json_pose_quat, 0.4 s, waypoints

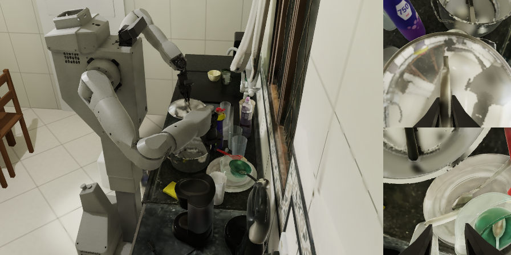R 512 -98 168, 7 0 -100, 84 54 6, 34. L 324 276 230, 28 -51 -81, -88 -48 0, 13. Camera 646 -1518 1281, -14 81 -56, 99 16 0
{"right": {"position": [0.512, -0.098, 0.168], "rotation": [0.031, 0.480, 0.877, 0.017], "gripper": 0.034}, "left": {"position": [0.324, 0.276, 0.230], "rotation": [0.155, 0.818, -0.485, 0.266], "gripper": 0.013}}

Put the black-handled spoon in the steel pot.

{"right": {"position": [0.657, -0.162, 0.163], "rotation": [0.101, 0.490, 0.865, 0.013], "gripper": 0.039}, "left": {"position": [0.323, 0.276, 0.230], "gripper": 0.000}}
